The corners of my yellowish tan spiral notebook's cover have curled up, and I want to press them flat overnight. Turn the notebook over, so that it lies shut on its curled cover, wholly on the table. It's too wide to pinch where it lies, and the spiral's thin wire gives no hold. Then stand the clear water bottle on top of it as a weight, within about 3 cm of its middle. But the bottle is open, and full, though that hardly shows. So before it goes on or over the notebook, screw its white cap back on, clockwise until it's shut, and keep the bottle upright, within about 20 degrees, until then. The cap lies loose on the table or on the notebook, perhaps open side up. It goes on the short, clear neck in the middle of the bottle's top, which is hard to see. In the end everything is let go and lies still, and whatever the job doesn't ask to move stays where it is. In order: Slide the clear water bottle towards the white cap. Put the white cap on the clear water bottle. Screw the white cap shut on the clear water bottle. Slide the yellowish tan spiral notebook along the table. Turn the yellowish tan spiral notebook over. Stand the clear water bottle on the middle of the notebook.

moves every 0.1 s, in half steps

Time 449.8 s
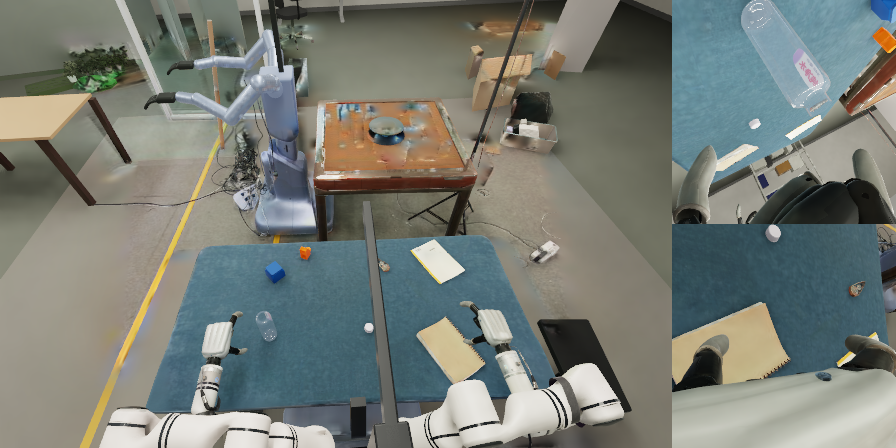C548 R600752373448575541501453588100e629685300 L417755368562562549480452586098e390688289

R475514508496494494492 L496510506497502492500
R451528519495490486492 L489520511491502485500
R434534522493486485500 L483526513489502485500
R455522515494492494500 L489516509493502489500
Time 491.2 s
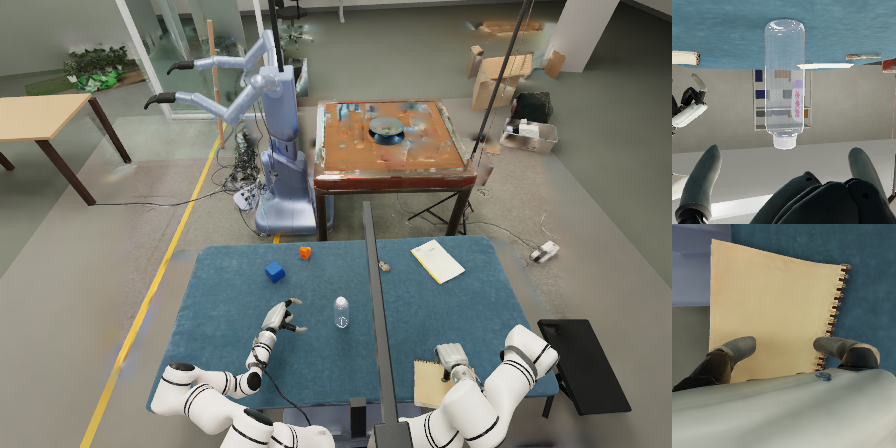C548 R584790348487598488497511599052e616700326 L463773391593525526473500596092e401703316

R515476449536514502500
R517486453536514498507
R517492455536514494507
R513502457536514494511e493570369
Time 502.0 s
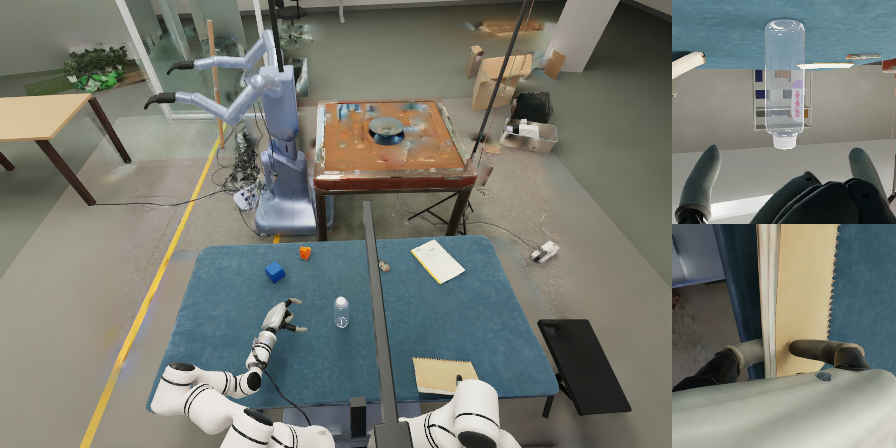C548 R595793335500585552509448585009e604729266 L463773391593525526473500596093e401703316

R500496500
R500498500500500500505
hold
hold
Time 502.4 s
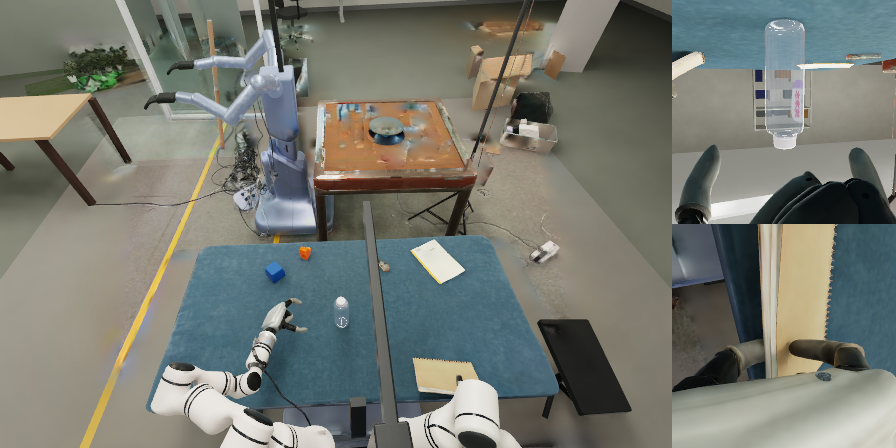C548 R595793335500585553509447585009e604729266 L463773391593525526473500596093e401703316

hold
hold
R501480512498496504500
R502462526497492508500
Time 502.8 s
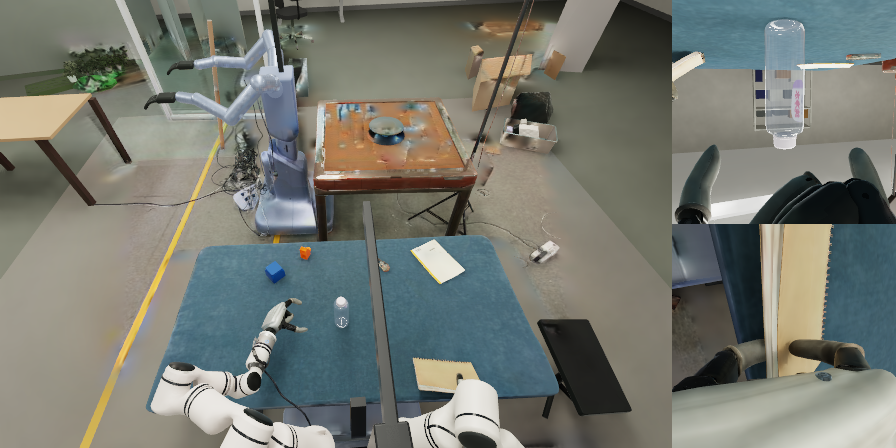C548 R596790337498585552509448585008e607726267 L463773391593525526473500596093e401703316

R504456536497490510500
R503458540497492510505
R503462544489492509500
R505464548481492511500
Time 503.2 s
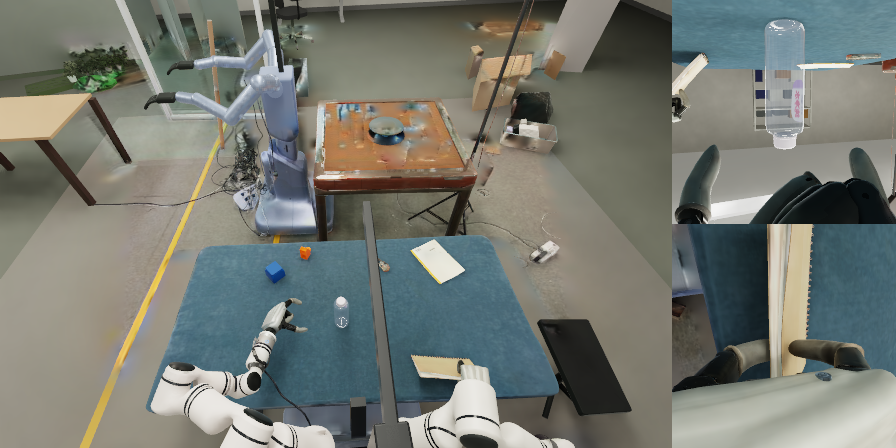C548 R596783344489588545507455589007e618716273 L463773391593525526473500596093e401703316

R505470546473494510500
R503474542469494510500
R499480542465496510500
R503482542466498506500
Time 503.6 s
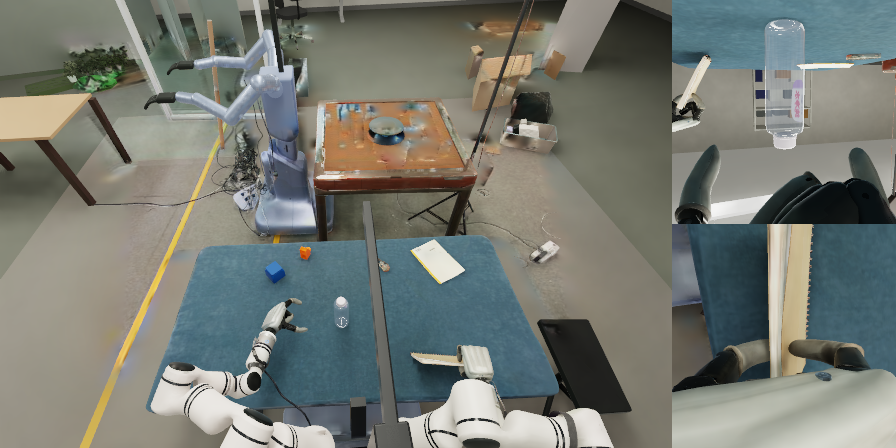C548 R597780352483596523506478597007e627699284 L463773391593525526473500596093e401703316

R499484544466498504500
R499486544466498504500
R499490542466498504500
R501494542464498502500
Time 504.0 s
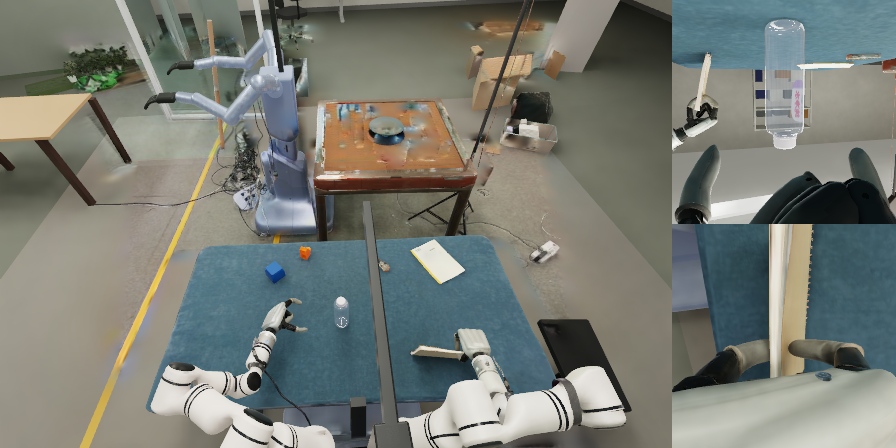C548 R598778360480598498506503600007e629682300 L463773391593525526473500596093e401703316

R501496542464500502500
R503498540464500502500
R503502538464500502500
R505506540464500500500
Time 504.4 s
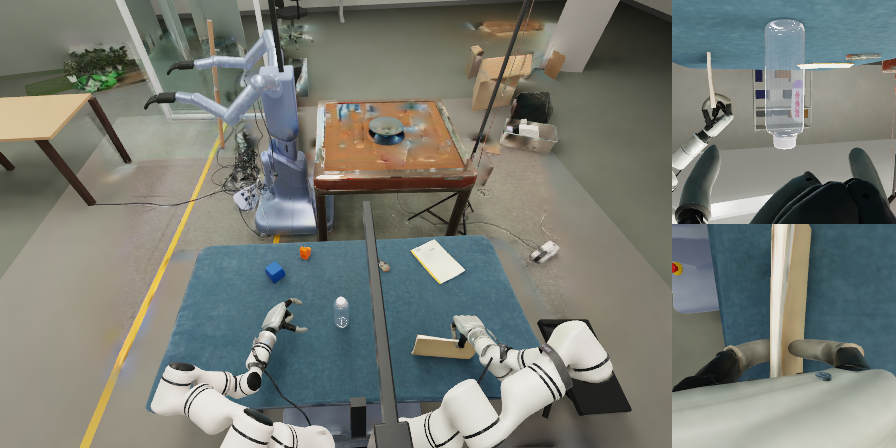C548 R598779369479594473505529596007e621666318 L463773391593525526473500596093e401703316

R507512539462500497514
R508518535460500495506
R506528532460498493500
R501530544464496492500
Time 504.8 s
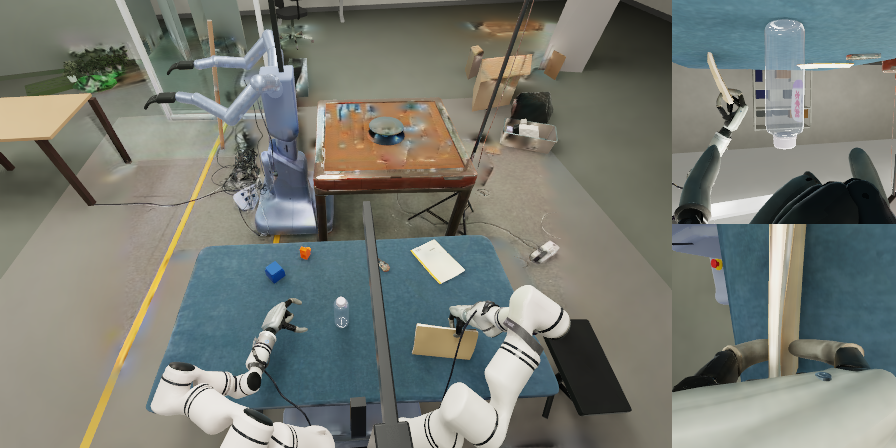C548 R600782377483584449507553585008e604660336 L463773391593525526473500596093e401703316

R499538538472494492500
R498544534481492491500
R499550522489494491508
R497558512491492491508
